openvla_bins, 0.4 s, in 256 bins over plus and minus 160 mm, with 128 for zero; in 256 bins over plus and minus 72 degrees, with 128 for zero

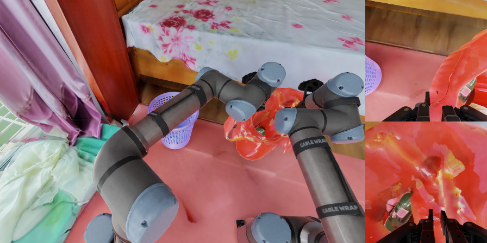R 483 -15 809, 7 29 95, 98 15 -12, 15. L 274 -42 825, 5 32 95, 99 9 -8, 14. Camera 969, -1 -62 -79

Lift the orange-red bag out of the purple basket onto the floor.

128 133 134 128 128 128 0 128 133 135 128 128 128 1
